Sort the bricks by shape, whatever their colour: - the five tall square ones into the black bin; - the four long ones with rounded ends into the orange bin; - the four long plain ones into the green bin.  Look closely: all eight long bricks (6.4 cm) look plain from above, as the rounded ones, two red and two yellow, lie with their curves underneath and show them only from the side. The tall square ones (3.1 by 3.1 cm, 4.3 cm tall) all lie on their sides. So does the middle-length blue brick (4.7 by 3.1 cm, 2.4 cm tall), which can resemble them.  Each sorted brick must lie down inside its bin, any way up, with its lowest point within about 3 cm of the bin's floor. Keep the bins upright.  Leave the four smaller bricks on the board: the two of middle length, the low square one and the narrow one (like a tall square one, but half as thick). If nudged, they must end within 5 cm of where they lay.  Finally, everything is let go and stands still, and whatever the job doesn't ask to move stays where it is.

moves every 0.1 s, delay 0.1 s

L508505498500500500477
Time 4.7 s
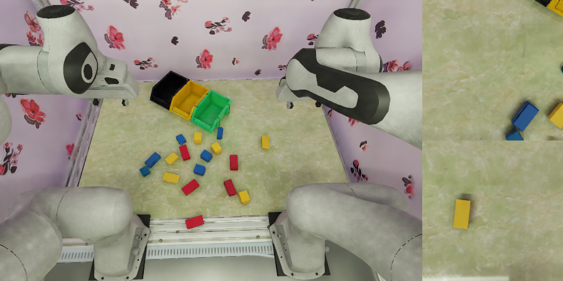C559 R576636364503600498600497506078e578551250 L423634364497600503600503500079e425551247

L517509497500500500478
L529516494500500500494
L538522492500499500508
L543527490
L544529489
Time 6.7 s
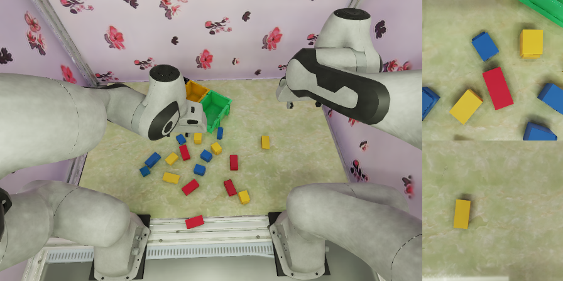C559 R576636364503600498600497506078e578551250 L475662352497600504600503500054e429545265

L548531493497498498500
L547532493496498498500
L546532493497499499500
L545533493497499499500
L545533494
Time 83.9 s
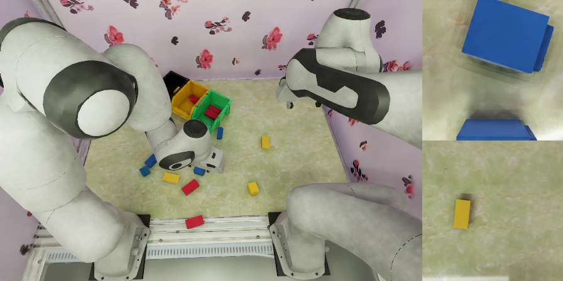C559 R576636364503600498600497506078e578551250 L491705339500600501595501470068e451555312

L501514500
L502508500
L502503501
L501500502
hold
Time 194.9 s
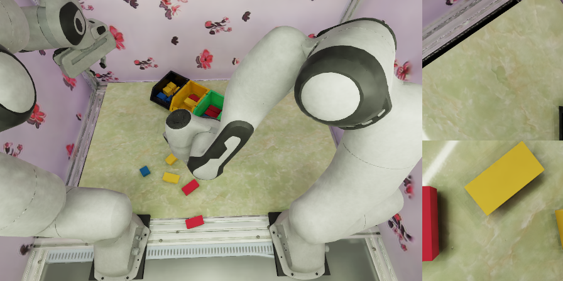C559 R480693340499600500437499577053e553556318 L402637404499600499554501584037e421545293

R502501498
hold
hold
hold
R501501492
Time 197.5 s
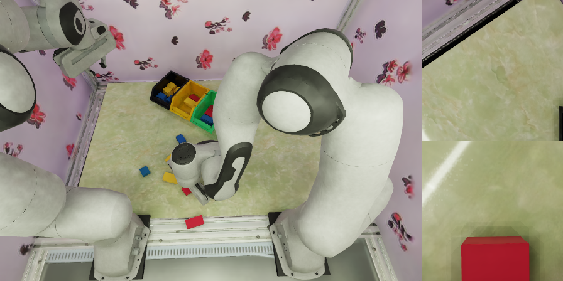C559 R483709322500600500436500577053e541563319 L402637404499600499554501584037e421545293

R498502501500500500460
R498500501501500500460
R498499501501500500475
R499499501501500500482
R499499501500500500482
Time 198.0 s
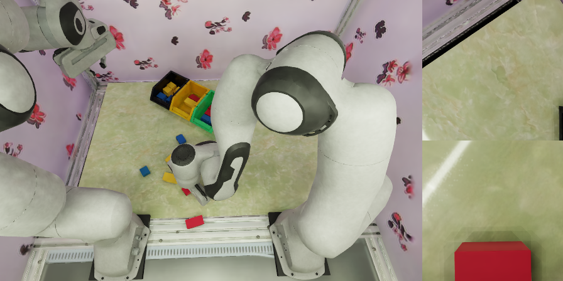C559 R482710322500600500436500577031e539564320 L402637404499600499554501584037e421545293

R500499501500500500482
R500492501
R501486500
R501473501
R503461503
R507450510
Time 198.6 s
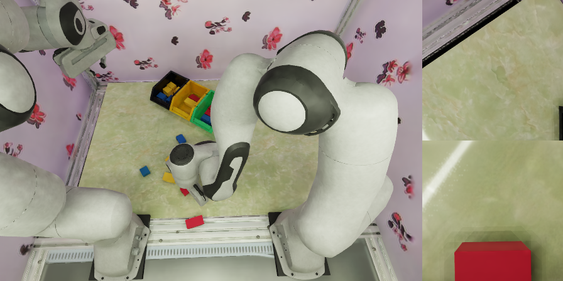C559 R480708321499600499436500577031e541563320 L402637404499600499554501584037e421545293

R514443516
R519456513502499498490
R521472508503499498490
R521486501502499497490
R518494496500499497490
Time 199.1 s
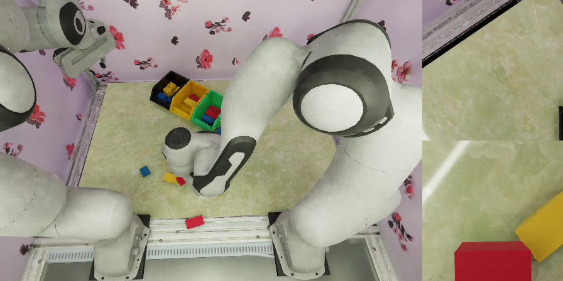C559 R479694326498600501436498577031e551556315 L402637404499600499554501584037e421545293

R515496495
R513495497
R511494499
R508494501
R505495501
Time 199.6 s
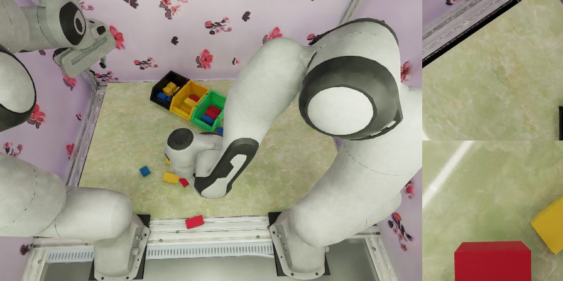C559 R483694325500600500436500577031e552554313 L402637404499600499554501584037e421545293

R502498501
hold
R498501500
R498502499
R498502499
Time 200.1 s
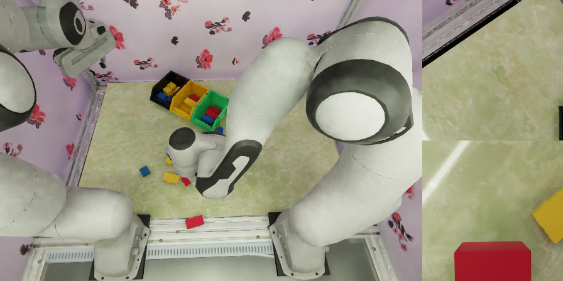C559 R484693325500600501436500577031e553553311 L402637404499600499554501584037e421545293

R498502499
R498502499
R498502499
R498502499
R498502499
R498502499
R498502499
R498502499
R498502499
R498502499
R498501500
R497501500
R497500501
R497500501
R498500501
hold
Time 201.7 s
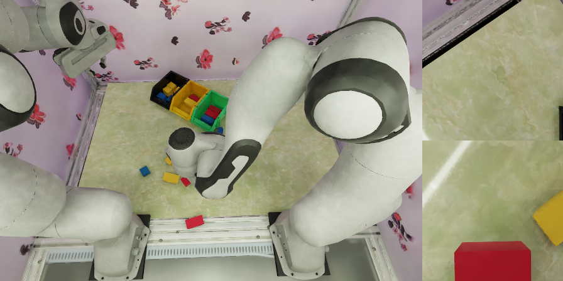C559 R483693325500600500436500577031e553553311 L402637404499600499554501584037e421545293

hold
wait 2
R503498509500503500490
R505496519500506500490
R508494532500511500490
R512492543501514500490
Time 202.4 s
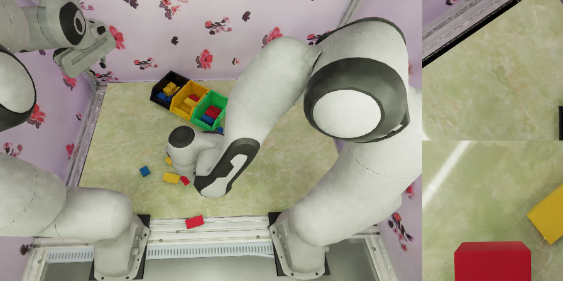C559 R483693328499600499440500580031e553554312 L402637404499600499554501584037e421545293

R515491549501516499490
R516490550501517499490
R516489549501518499490
R515488548501519499490
R515488547501520499490
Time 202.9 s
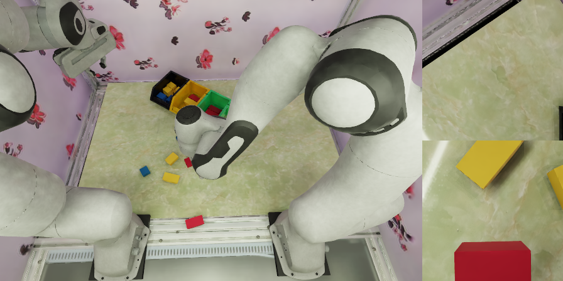C559 R486691344499600499457500590031e556554315 L402637404499600499554501584037e421545293

R515488547501521499490
R515488547501522499490
R514489546500523499490
R514489546500523499490
R513490546500524499490
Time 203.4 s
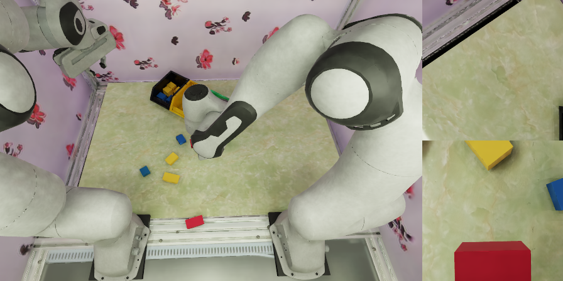C559 R491687361499600500481500598031e559554317 L402637404499600499554501584037e421545293

R512492546500524499490
R512494546499524499490
R511495547499524499490
R511495548499524500490
R511495548499523500490
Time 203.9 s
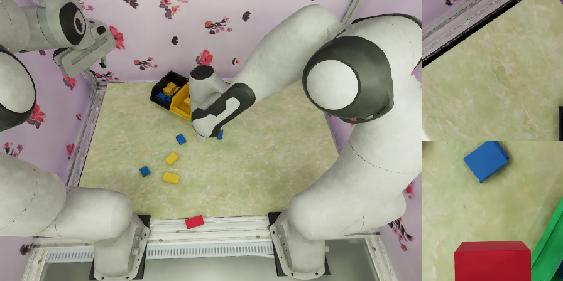C559 R496684378500600501509499600031e560555320 L402637404499600499554501584037e421545293

R511496548499523500490
R511497548499522500490
R511499548499522500490
R510504547499521500490
R510508545499520500490
